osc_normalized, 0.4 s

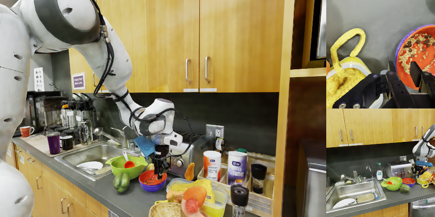R 545 -48 105, 12 16 -98, 57 80 20, 28. Camera -87 -384 482, 90 43 -11, 43 -90 -2

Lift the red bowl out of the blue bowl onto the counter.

[0.051, 0.001, -0.139, 0.013, 0.009, -0.027, 0.36]
